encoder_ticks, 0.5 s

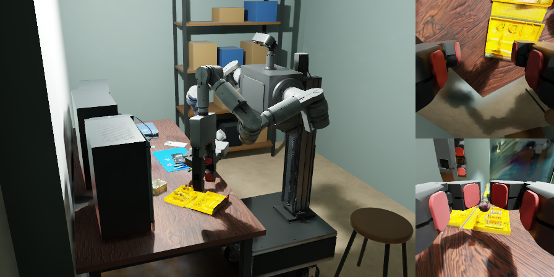R joints -30 100 -57 -80 131 -77 -39, 437 129 124, 61 79 0, 79 -61 -1, 2. L joints -160 -86 139 -83 -53 130 -17, 469 347 138, 3 14 -99, -70 -71 -12, 106. Camera 935 1680 852, -32 -88 -34, -94 34 0
1707,3191,1400,1138,3534,1176,1606,2,227,1064,3630,1101,1443,3530,1853,106

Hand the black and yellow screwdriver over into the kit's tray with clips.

1698,3253,1395,1118,3610,1187,1547,0,227,1064,3630,1101,1443,3530,1853,106
